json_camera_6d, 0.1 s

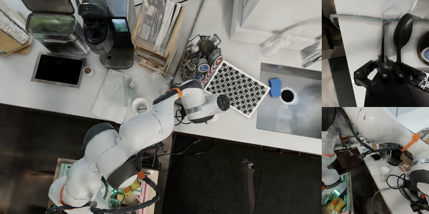R 163 8 1123, -25 8 97, 33 -93 16, 21. Camera 1127, 0 -17 -99
{"arm": {"position": [0.163, 0.008, 1.123], "rotation": [-0.909, -0.364, -0.202, 0.335, -0.928, 0.164], "gripper": 0.021}}

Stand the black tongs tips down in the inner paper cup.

{"arm": {"position": [0.163, 0.007, 1.121], "rotation": [-0.909, -0.365, -0.203, 0.335, -0.927, 0.165], "gripper": 0.000}}
